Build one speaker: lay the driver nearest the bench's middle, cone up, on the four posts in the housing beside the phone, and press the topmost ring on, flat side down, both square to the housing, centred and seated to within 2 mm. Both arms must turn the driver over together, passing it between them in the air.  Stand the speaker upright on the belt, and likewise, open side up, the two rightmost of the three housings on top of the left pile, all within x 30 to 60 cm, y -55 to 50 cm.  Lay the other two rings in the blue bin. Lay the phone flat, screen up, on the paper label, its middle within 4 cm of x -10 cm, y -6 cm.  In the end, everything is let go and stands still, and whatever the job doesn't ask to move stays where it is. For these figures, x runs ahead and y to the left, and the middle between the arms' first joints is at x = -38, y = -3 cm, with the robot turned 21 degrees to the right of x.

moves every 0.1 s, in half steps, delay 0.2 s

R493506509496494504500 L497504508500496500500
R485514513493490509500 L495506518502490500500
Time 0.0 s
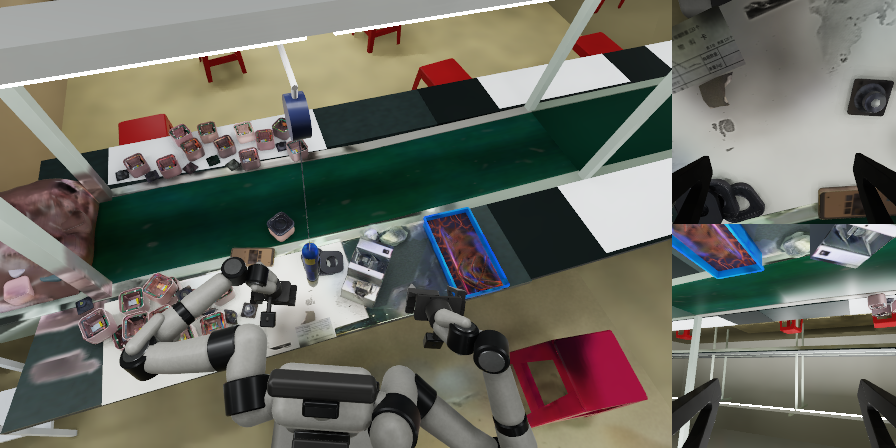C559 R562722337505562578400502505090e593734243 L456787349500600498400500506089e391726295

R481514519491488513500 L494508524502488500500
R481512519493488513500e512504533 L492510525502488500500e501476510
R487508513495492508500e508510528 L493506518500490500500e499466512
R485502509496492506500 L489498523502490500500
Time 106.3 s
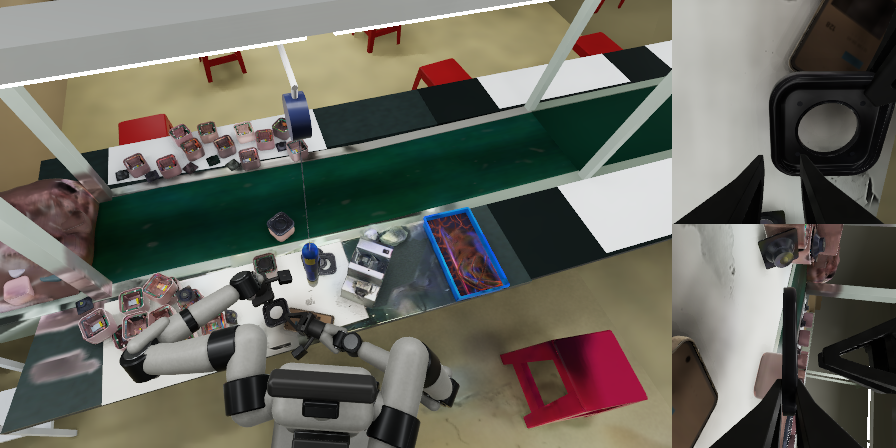C559 R461806344411518542481402502008e572765284 L447801356520598495534489407023e392726294

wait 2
L502506502
L504510502500502502500
L508514499
L510512499502502498500
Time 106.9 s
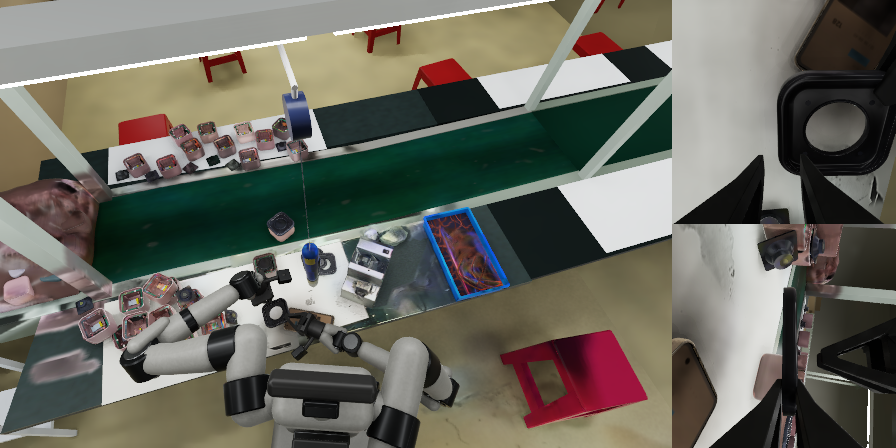C559 R461806344411518542481402502008e572765284 L446802357519598497534490407023e392726294

L506510502e502490506
L506512500e503486508
L504510500
L505504508
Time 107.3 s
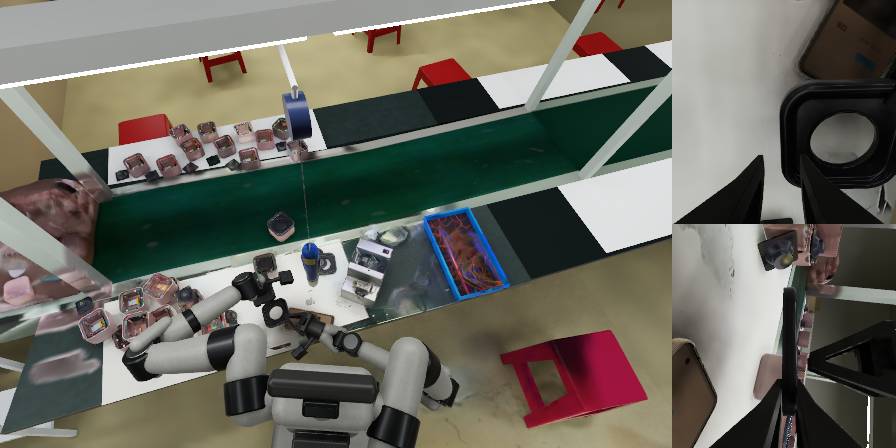C559 R461806344411518542481402502008e572765284 L448805357519598497533490406023e392727295

L508504503502502498500
L506508498
L504510498e502490506
L504512498e503488508
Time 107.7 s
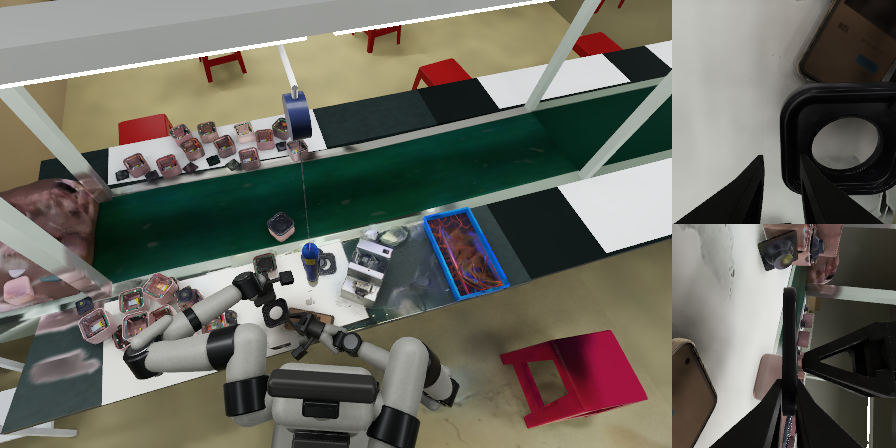C559 R461806344411518542481402502008e572765284 L448805358520598497533491406023e393726296

L504508500
L506504506
L506508500
L506510498
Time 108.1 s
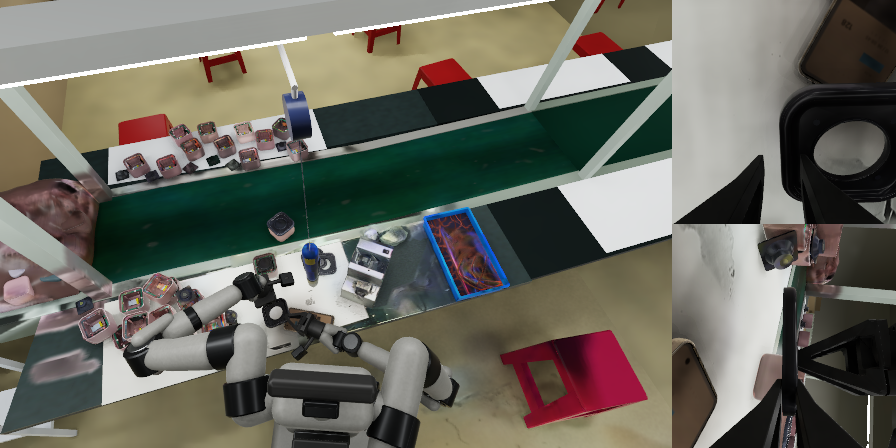C559 R461806344411518542481402502008e572765284 L448807358519598497533491406023e393725297

L506508498
L504506498e502492506
L506504496e502490506
L504498500
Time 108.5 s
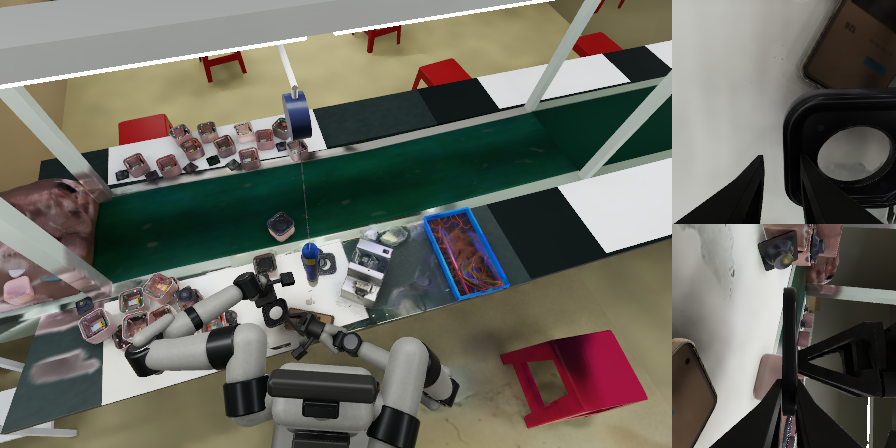C559 R461806344411518542481402502008e572765284 L448809358519598498533491406023e393726297

L504498500500500500477
L504502496500500500477
L502502498500500500489
L500500502502500500495
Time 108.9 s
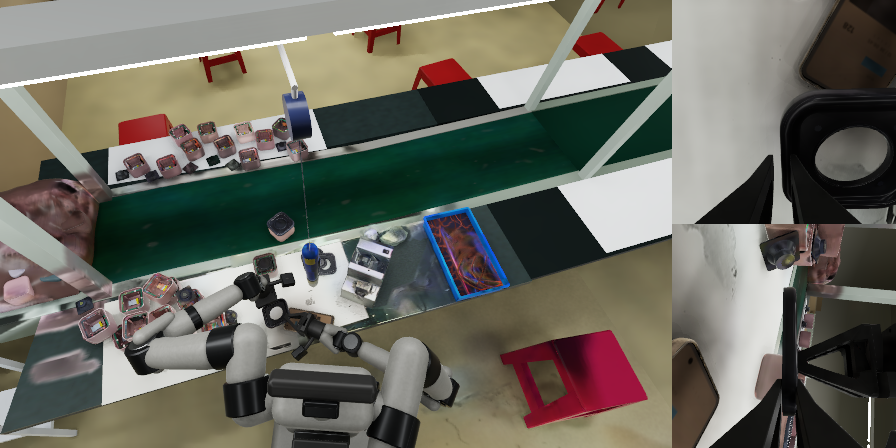C559 R461807344411519542480402502008e572765284 L449809357520598497533491406008e394725298

L500498502502500500495
L500500502502500500495
hold
hold
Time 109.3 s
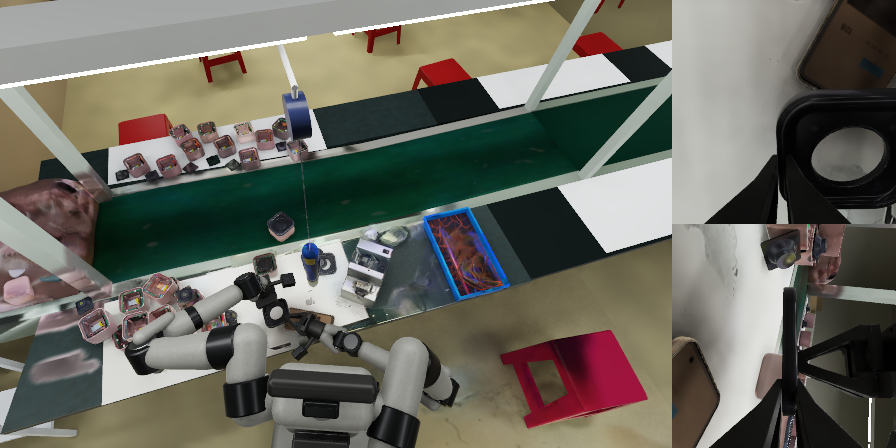C559 R461807344411519542480402503008e572765284 L449809357520598497533491406005e394725298

hold
hold
R498498498500498500532
R498498498500498500532
R498500498500500500526
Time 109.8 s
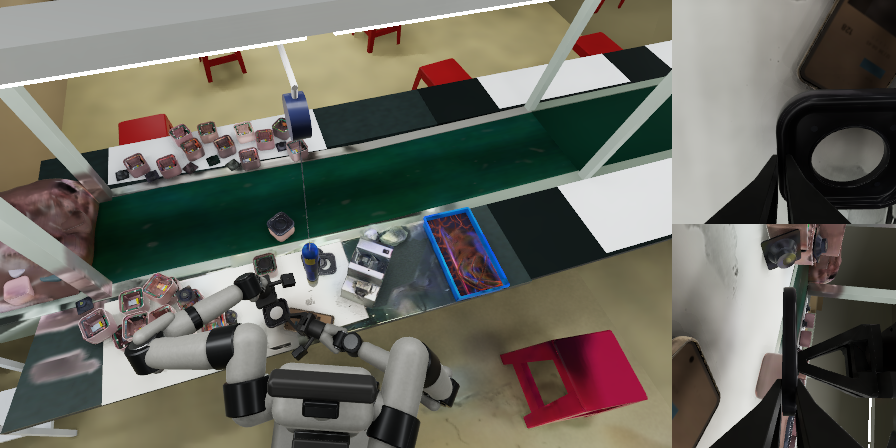C559 R461807344411519542480402503011e572765284 L449809357520598498533491406005e394725297

R502500504500502500506
R502500504
R502500504
hold
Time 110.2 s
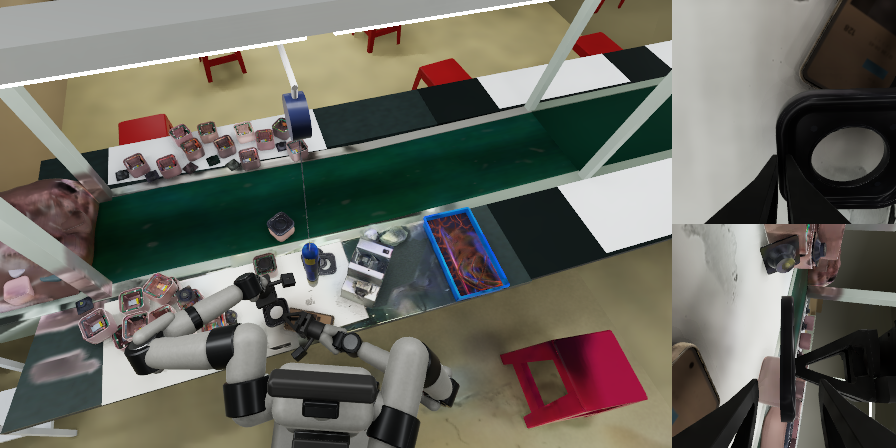C559 R461807343411519541480402503039e572765283 L449809358520598498533492406005e394725297

R508498499
R516498493
R516498493 L497496510
R516504495 L493492522
R510500497 L492490529500500502495
R510500497e503506482 L492486535e507488520
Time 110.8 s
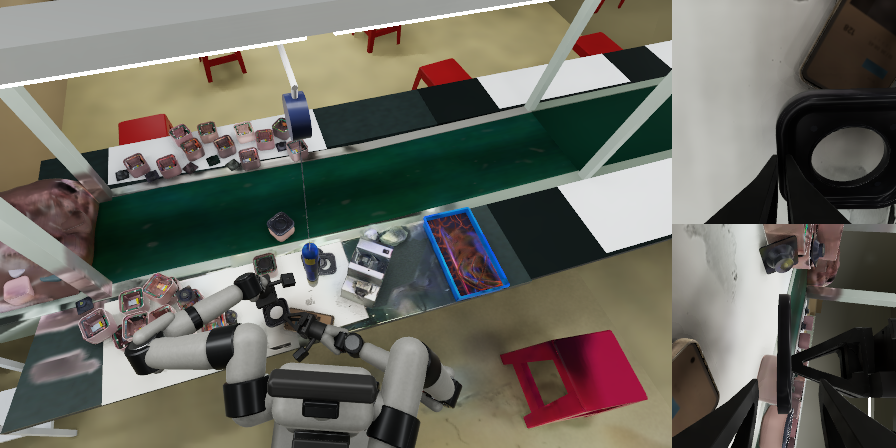C559 R462806342411519541480402502039e573764283 L449809358520598498533491406005e394724298

R510500497e503508480 L494488530502500502495e509486519
R510502495 L492490529
R507506491 L497492520500502502495
R508506493 L497494518
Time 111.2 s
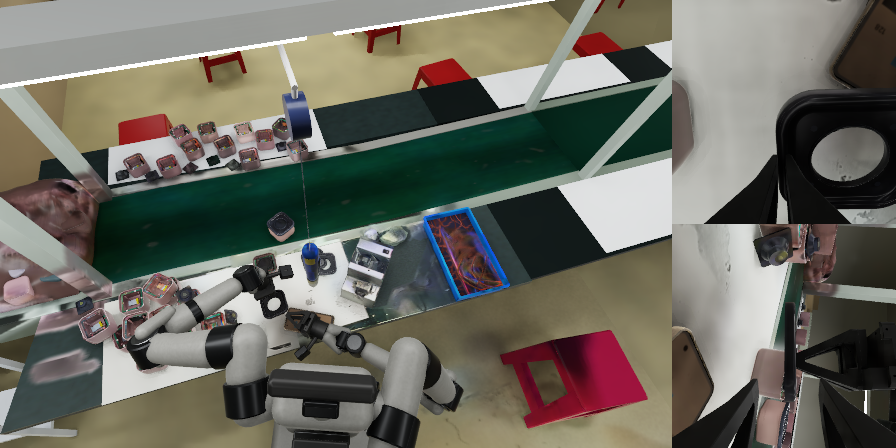C559 R464804343411518542481402502039e574765281 L446806365518598500533494406005e395723301

R508504493 L495494520
R508502493e503504482 L492494527500502502495
R510502493e503506480 L494492526
R507506491 L496492526
